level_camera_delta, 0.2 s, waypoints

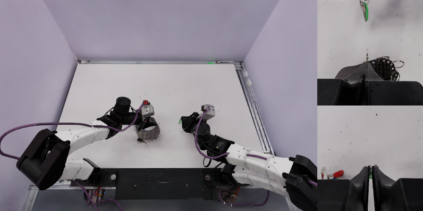R 128 719 364, -23 30 93, 87 49 6, 3. L -16 724 338, 92 36 15, 18 -5 -98, 1. Camera 854, 0 86 52, 100 0 0

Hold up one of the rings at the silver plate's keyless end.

R489502497504503502497 L504503504476498496499
